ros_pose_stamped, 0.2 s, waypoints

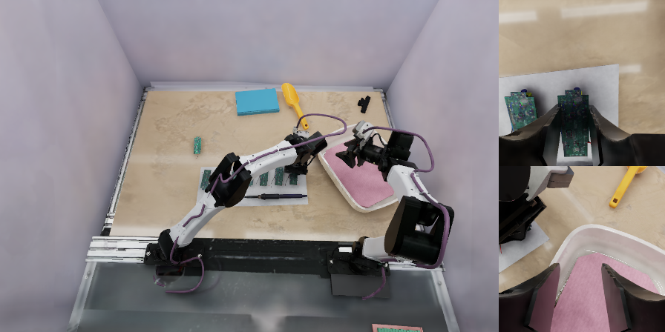R 360 -262 157, 60 71 -37, 79 -61 13, 47. L 336 -106 23, 40 -2 -92, -7 -100 0, 28. Camera -163 24 977, 47 4 -88, 5 -100 -2
right_pose: {position: {x: 0.3597, y: -0.2616, z: 0.1568}, orientation: {x: -0.726, y: -0.397, z: -0.525, w: 0.199}}
right_gripper: {position: 0.0470}
left_pose: {position: {x: 0.3364, y: -0.1059, z: 0.0233}, orientation: {x: 0.979, y: -0.033, z: 0.203, w: 0.006}}
left_gripper: {position: 0.0285}

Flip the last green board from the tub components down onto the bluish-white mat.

right_pose: {position: {x: 0.3596, y: -0.2615, z: 0.1565}, orientation: {x: -0.726, y: -0.397, z: -0.525, w: 0.199}}
right_gripper: {position: 0.0477}
left_pose: {position: {x: 0.3363, y: -0.1062, z: 0.0119}, orientation: {x: 0.980, y: -0.035, z: 0.197, w: -0.001}}
left_gripper: {position: 0.0451}
